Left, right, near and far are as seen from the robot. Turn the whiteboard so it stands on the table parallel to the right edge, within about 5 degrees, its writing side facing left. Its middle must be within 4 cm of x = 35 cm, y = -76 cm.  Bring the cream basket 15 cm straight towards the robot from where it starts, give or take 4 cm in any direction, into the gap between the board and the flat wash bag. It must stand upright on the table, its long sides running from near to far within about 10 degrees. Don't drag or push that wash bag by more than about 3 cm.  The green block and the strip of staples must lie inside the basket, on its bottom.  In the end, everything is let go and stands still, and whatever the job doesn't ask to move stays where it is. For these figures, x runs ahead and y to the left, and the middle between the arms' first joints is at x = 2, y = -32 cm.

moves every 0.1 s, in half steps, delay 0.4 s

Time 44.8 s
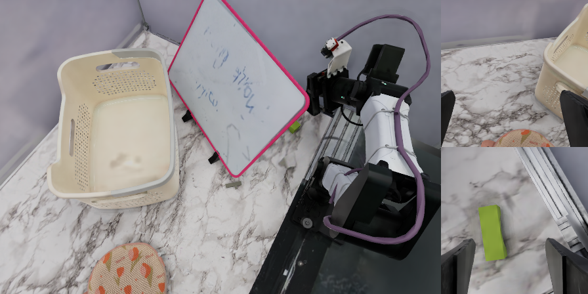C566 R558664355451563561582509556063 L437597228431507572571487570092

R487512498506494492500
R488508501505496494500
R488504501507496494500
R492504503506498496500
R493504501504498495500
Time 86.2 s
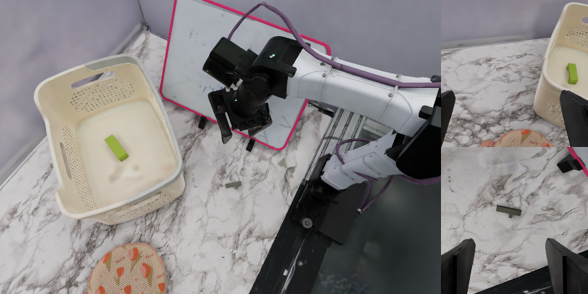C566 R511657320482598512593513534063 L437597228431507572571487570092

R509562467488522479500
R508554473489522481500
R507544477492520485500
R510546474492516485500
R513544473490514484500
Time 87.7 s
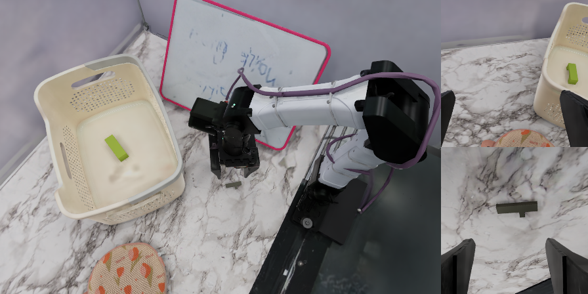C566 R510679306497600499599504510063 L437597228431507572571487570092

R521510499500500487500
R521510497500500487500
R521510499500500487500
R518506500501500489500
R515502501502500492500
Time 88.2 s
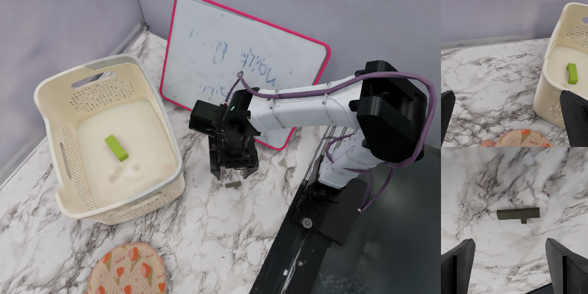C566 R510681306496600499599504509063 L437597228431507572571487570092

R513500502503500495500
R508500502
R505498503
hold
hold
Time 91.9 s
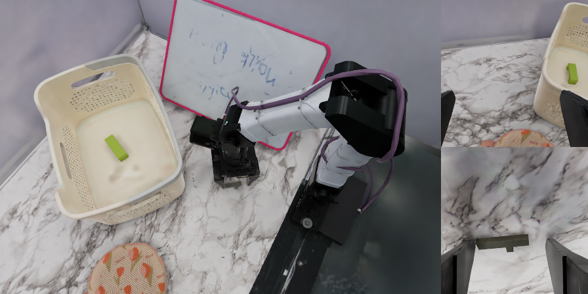C566 R513691304503600498599497512063 L437597228431507572571487570092

R497500501500500500494
R497500501500500500494
R497500501500500500494
R497500501500500500494
R497498501500500500494
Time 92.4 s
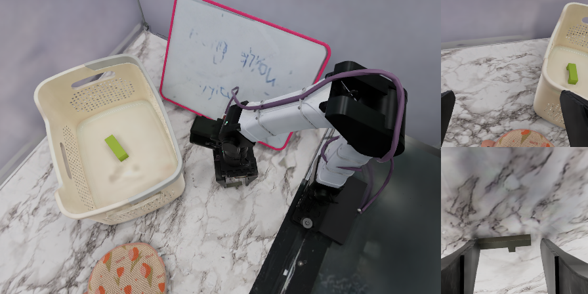C566 R513691304503600498599497512054 L437597228431507572571487570092

R497500501500500500494
R497498501500500500494
R497498501500500500495
R497500501500500500495
R497480501499500502507
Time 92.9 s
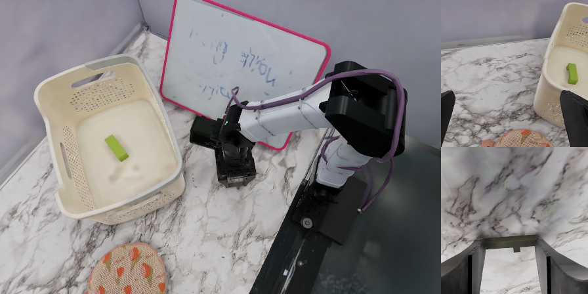C566 R513691304503600498599497512044 L437597228431507572571487570092

R497460501
R497426501
R498398499
R501414498
R512448494
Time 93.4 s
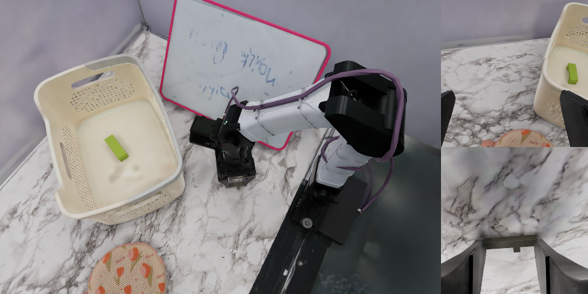C566 R513690304504600498599496512043 L437597228431507572571487570092

R521484492
R519496493
R511496496
R506496496
R504498495
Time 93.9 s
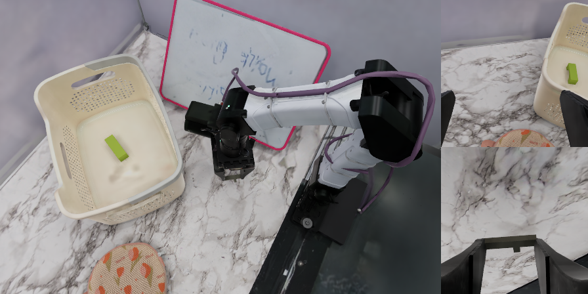C566 R511678304502600499599498512043 L437597228431507572571487570092

R502498496
hold
hold
R504502497
R504504497
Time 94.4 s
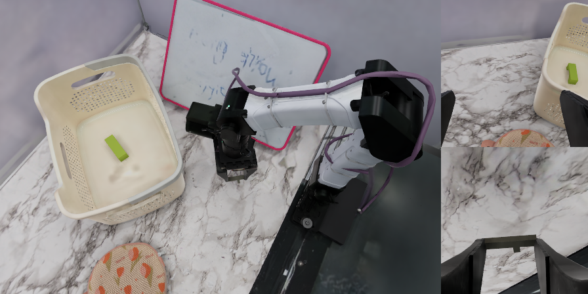C566 R512677304504600498599497512043 L437597228431507572571487570092

R503502499
hold
hold
hold
R492452498501496507500
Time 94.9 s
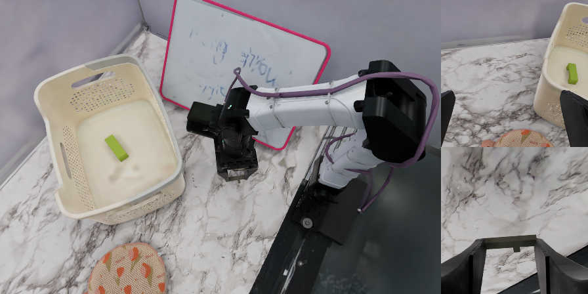C566 R512677304503600498599497512043 L437597228431507572571487570092

R487404500503494512500
R477360502504492520500
R471336504504490524500
R476340500503488521500
R481352493501488516500
R467360491501488516500
R452366488500488518500
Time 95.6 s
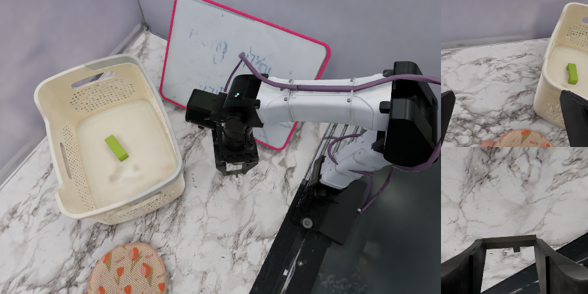C566 R509664305495600501599505514043 L437597228431507572571487570092

R430388489501486516500
R414410490500488513500
R406444488500488509500
R405468490499490506500
R409484492500492504500
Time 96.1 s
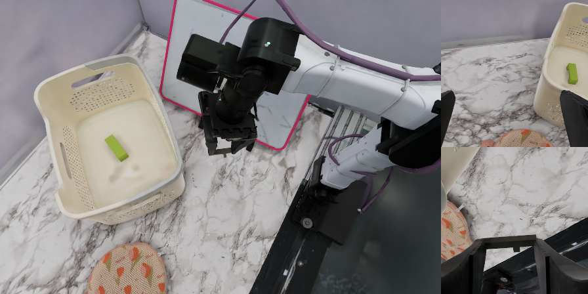C566 R501634305477597504595522520043 L437597228431507572571487570092

R408502494501494503500
R405514495501494503500
R404524496502494501500
R407538500503496499500
R410550499504496497500
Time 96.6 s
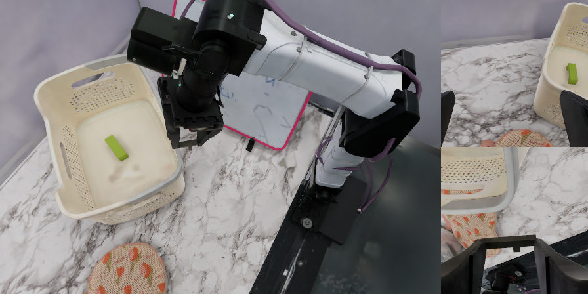C566 R484624303471596503592527527043 L437597228431507572571487570092

R416560500504496495500
R430544502506496501500
R435550507508496502500
R438556508509496500500
R433572510511494496500
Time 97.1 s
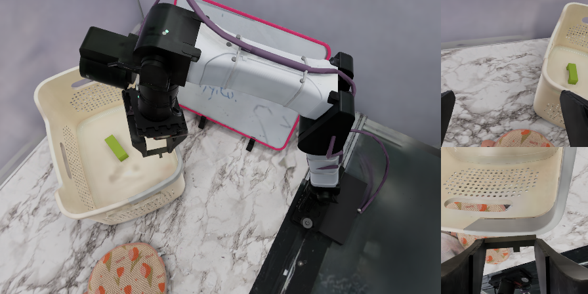C566 R469631302475597501592523531043 L437597228431507572571487570092

R440566509510494498500
R445572509511494496500
R452570508511492496500
R454584509510492494500
R458578509510492494500
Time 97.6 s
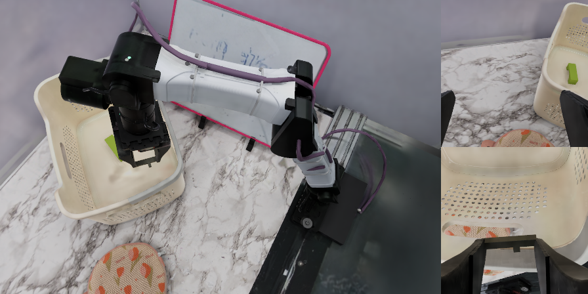C566 R462643301483598501593516534043 L437597228431507572571487570092

R461582508510494494500
R464584510509494495500
R465594508510492494500
R472586509510492494500
R474594508508494493500
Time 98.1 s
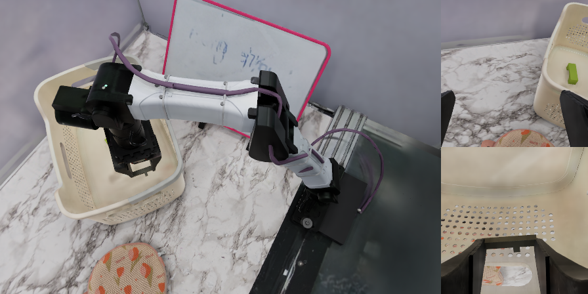C566 R457656301490600502592508537043 L437597228431507572571487570092

R478592509508494493500
R478590509509496495500
R480586510509496495500
R483566507508496497500
R482554509506496501500
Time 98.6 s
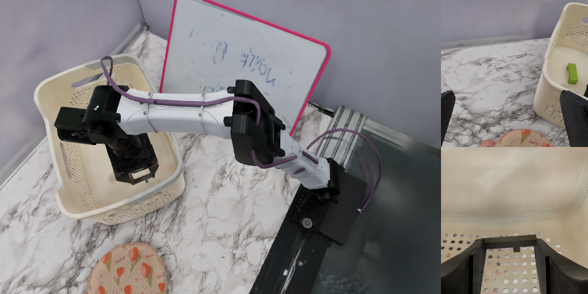C566 R455669300496600503592502540043 L437597228431507572571487570092

R484548510506496501500
R487550509506498501500
R489550510506498501500
R489548510506498501500
R489544510506498501500
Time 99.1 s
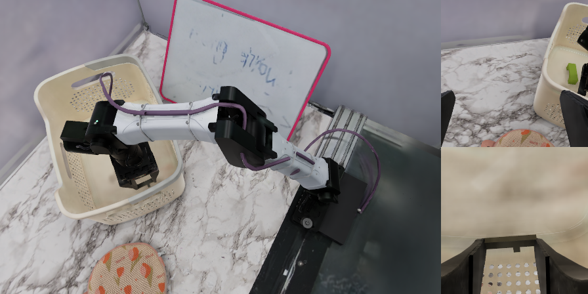C566 R454679301499600504591499541043 L437597228431507572571487570092

R486542511506498501500
R489544510506498501500
R491542509504498500500
R493538510
R491530509
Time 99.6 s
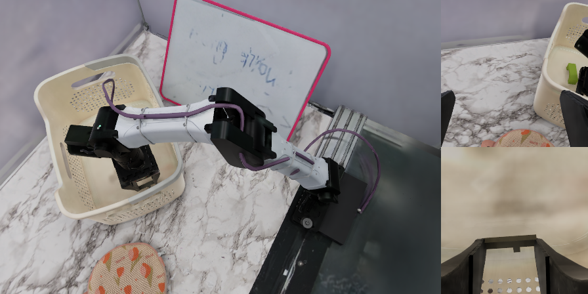C566 R453683301499600505591499542043 L437597228431507572571487570092

R491528509
R494526508
R494526508
R497524507
R497516505
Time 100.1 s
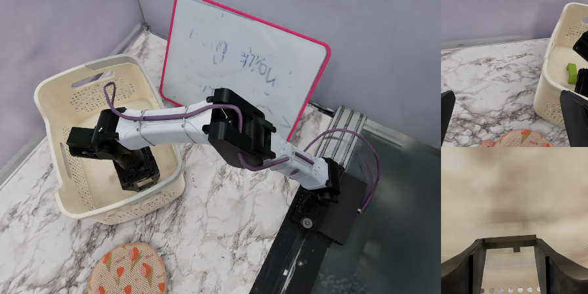C566 R453685301498600505591500542043 L437597228431507572571487570092

R498506504
R498498504
R499496502
hold
R501496498
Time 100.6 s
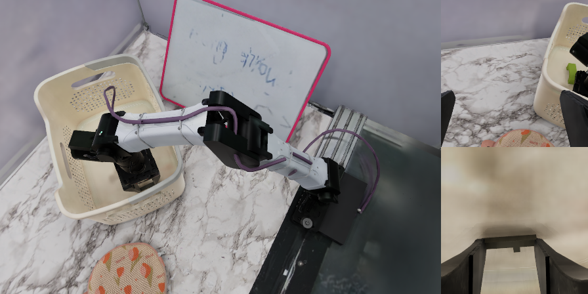C566 R452689301499600506590498543043 L437597228431507572571487570092

R500496500
R500496500
hold
R501496498
R501496498
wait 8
R500496500500500500516
R500496500500500500516
R498496499502500501513
R497498501
R497498501
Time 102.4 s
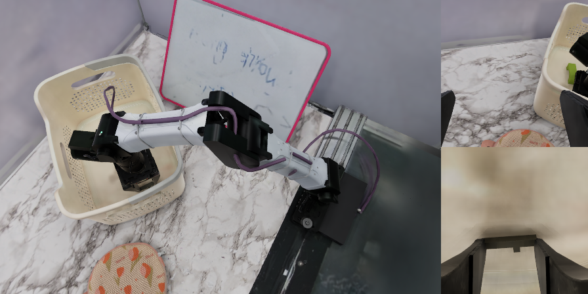C566 R452689302499600507590498543045 L437597228431507572571487570092

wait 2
R500462500
R501426498
R500386500506500507500
R501360503514500513500
R514348507522500519500
R517336510528500525500
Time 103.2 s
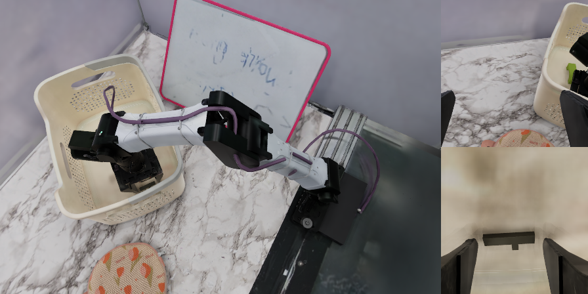C566 R452688302499600507590497543059 L437597228431507572571487570092

R518334518533500529500
R519338525536502532500
R524352529540504532500
R527360533542504533500
R532374535542506533500
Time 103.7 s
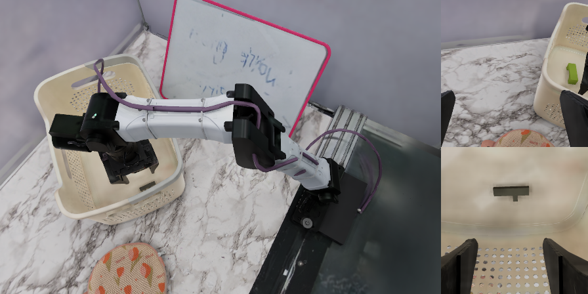C566 R453661302488598518589503545059 L437597228431507572571487570092

R539392539541508531500
R541418544541512526500
R537432548541512526500
R538462551540516523500
R536482550534516521500
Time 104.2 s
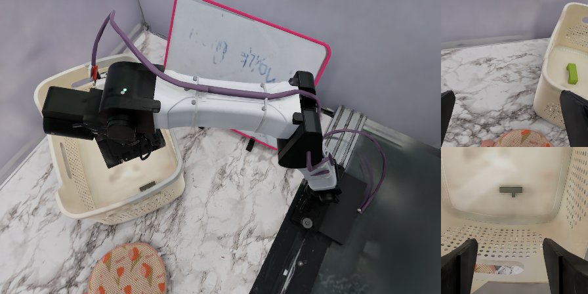C566 R460635306470587539588510547059 L437597228431507572571487570092

R520490543527514517500
R505498536521514517500
R497506530517512515500
R500518524515512511500
R499512521512512512500
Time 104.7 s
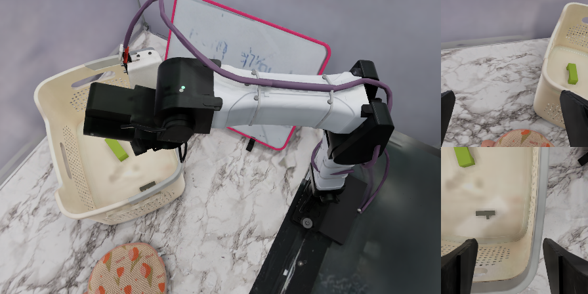C566 R471629312467576556590507544059 L437597228431507572571487570092

R496504518511510514500
R494500517509510513500
R497502516507508512500
R497502516507508512500
R499506515508508511500
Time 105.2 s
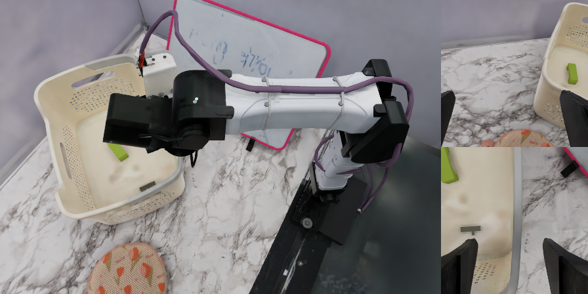C566 R475632316469571563591504540059 L437597228431507572571487570092

R494500513508508511500
R490496511506506512500
R487494509504506511500
R489494508505506509500
R488494506505504509500
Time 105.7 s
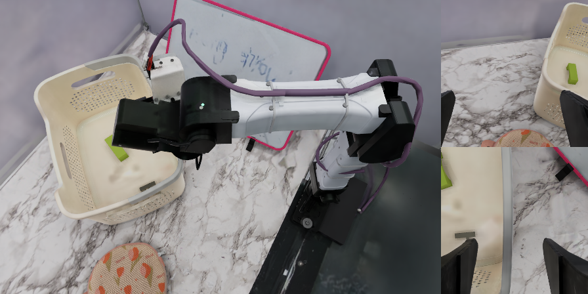C566 R477634317469568566592504539059 L437597228431507572571487570092

R490494506505504509500
R490496506503504508500
R494498504502504505500
R496498503
hold
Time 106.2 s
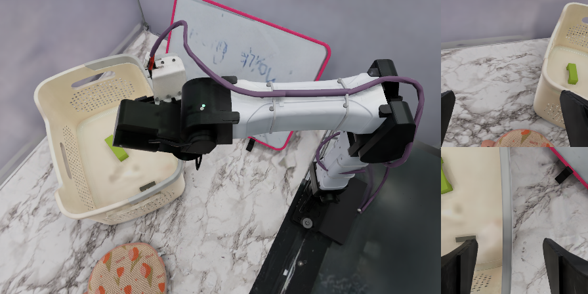C566 R476634318469567568593506537059 L437597228431507572571487570092

hold
hold
hold
R497530505499500497492
R493560510499500497492
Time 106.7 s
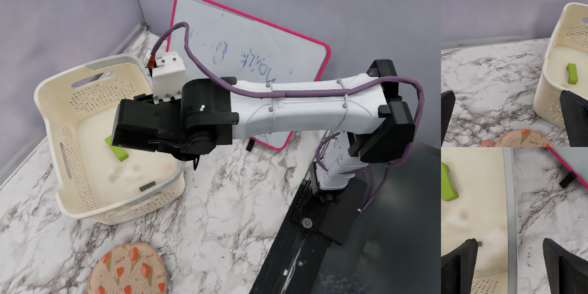C566 R475634319468565569593508536059 L437597228431507572571487570092

R492568512499500497493
R487564514499500502493
R479554517497500505494
R481540513498498504495
R482524509
R483510503499496502460
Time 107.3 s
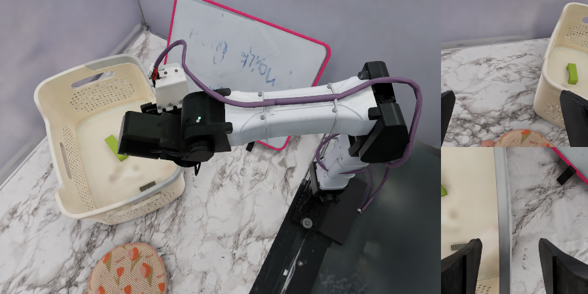C566 R476643320470566569594506535049 L437597228431507572571487570092

R488510501498496499460
R494512499497496496468
R498514499498498495488
R498514499497498496488
R498514499497498496488
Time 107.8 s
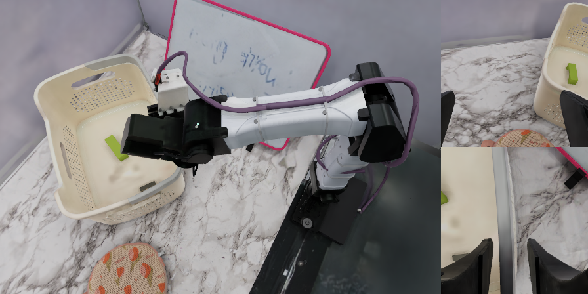C566 R474647321468564570594509534022 L437597228431507572571487570092

R511516505497492496490
R522516510497484496490
R542518518495472496490
R558516523494462493490
R568516524496454489490
R567516521498448486490
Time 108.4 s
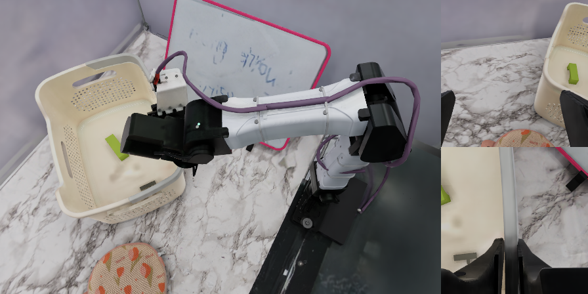C566 R474647322467563570593509536012 L437597228431507572571487570092

R560516513500446487490
R551516509497444488490
R547516504496444489490
R544516501496444489490
R528516491495454491490
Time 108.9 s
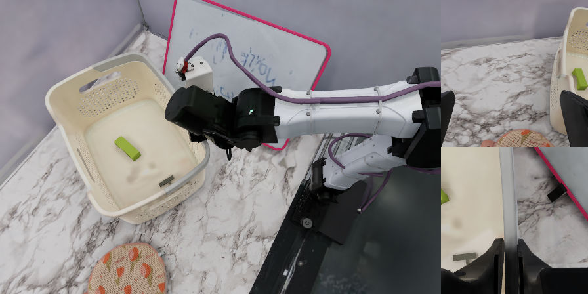C566 R485647329454563563585511551012 L437597228431507572571487570092

R524516487495456491490
R518516484494458493490
R521516483494460493490
R518516482494466493490
R515516478494468493490
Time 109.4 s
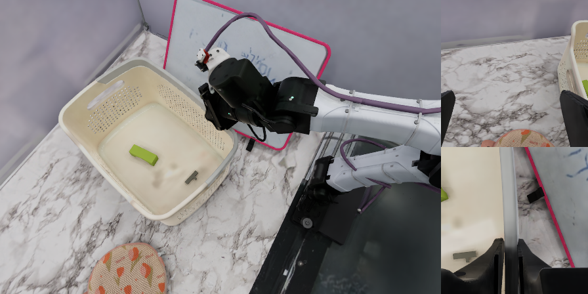C566 R494647334442563551571509570012 L437597228431507572571487570092

R515516478494468493490
R517516479494468495490
R519516478492466494490
R517516477492468494490
R512516475492472494490
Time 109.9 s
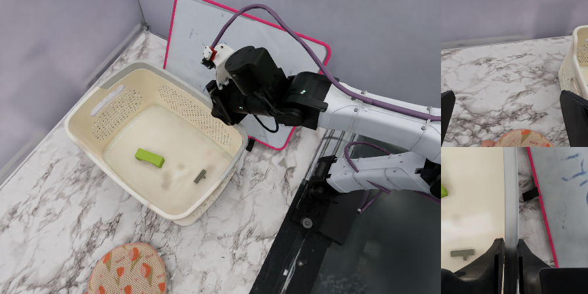C566 R498647336436563544561508579012 L437597228431507572571487570092

R507516470492478494490
R504516469492480494490
R504516469492482494490
R502516468492482494490
R502516468492482494490
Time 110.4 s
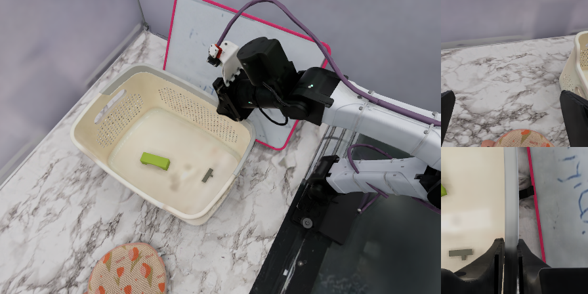C566 R500647338433563539555507583012 L437597228431507572571487570092

R503516470492484494490
R504516473491488496490
R504516478491492496490
R504516482491494496490
R502514486491498496490
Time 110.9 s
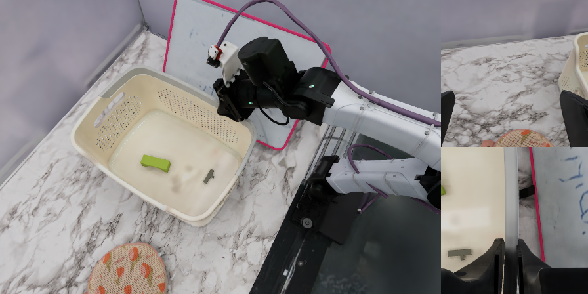C566 R500647337432563537552506585012 L437597228431507572571487570092

R502514490491500496490
R504514491491502496490
R503514493491502496490
R503512493493502497539
R503512493493502497539
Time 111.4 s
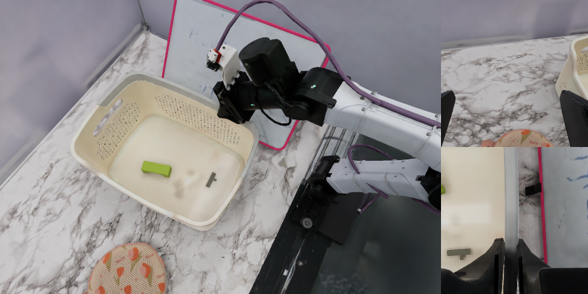C566 R500647335430563534548506587012 L437597228431507572571487570092

R502510496495502497533
R487482518506508507500
R481468526511508514500
R480466528514508513500
R481468526514506513500
R488446521514504513510
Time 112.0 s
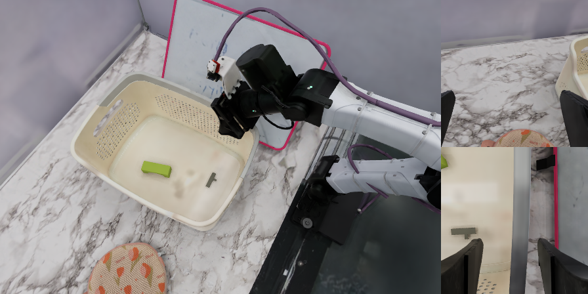C566 R503653331435572525546511588049 L437597228431507572571487570092

R498426514511504510510
R517388501511502514525
R537364487511502514518
R563360470511500519527
R581366461509500518516
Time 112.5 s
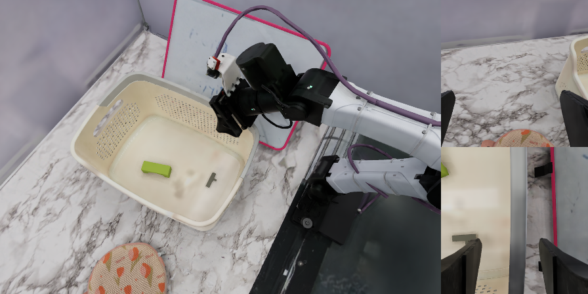C566 R501649333432568529548511587058 L437597228431507572571487570092

R565422467505500509511
R540472472
R518512482494494490500
R508524488493494488500
R506516492495494491500
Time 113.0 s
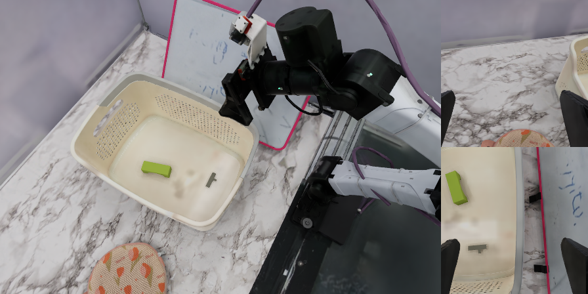C566 R509619331423551538549509587090 L437597228431507572571487570092

R505508494498494495500
R504502495
hold
hold
R500496500
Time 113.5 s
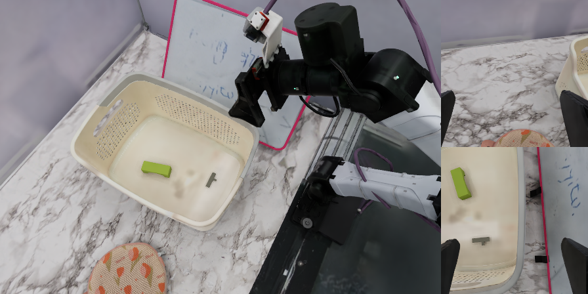C566 R511620329424554536548510587090 L437597228431507572571487570092

hold
hold
hold
hold
hold
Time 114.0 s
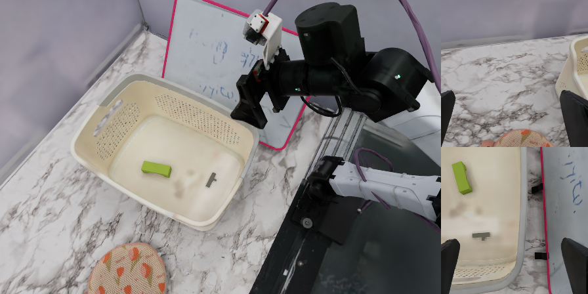C566 R511621328424555534547509588090 L437597228431507572571487570092

hold
hold
hold
hold
hold
